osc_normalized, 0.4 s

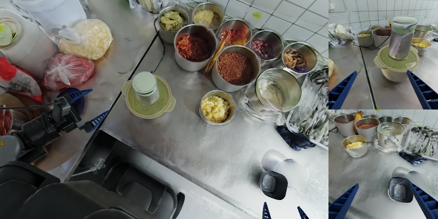R 248 -413 216, 76 30 -57, 38 -92 2, 101. L 255 302 214, 89 -36 -28, -37 -93 2, 101. Camera 223 4 839, 20 11 -97, 49 -87 0

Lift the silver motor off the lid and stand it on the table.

[0.000, 0.000, 0.000, 0.000, 0.000, 0.000, -1.00, 0.230, -0.236, 0.269, 0.040, 0.154, -0.494, -1.00]
